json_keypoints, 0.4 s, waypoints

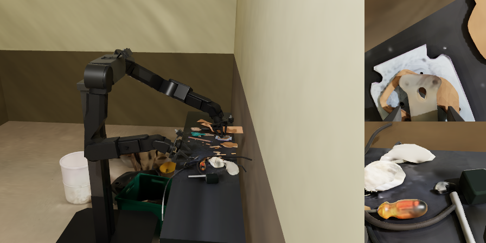R 439 -237 86, 92 0 -40, 1 -100 3, 98. L 619 200 23, 33 -9 -94, -49 -87 -9, 38. Camera 539 -1710 803, -8 94 -34, 100 9 0
{"right": {"points": [328.9, -236.9, 133.9, 438.2, -178.1, 84.2, 439.7, -295.7, 87.6]}, "left": {"points": [579.2, 211.8, 135.1, 605.2, 175.3, 20.1, 633.3, 225.5, 25.0]}}

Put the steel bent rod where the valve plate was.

{"right": {"points": [334.2, -247.1, 143.3, 426.3, -179.6, 78.5, 448.8, -282.9, 90.1]}, "left": {"points": [557.7, 232.8, 166.4, 586.2, 195.5, 52.0, 612.0, 248.5, 56.4]}}
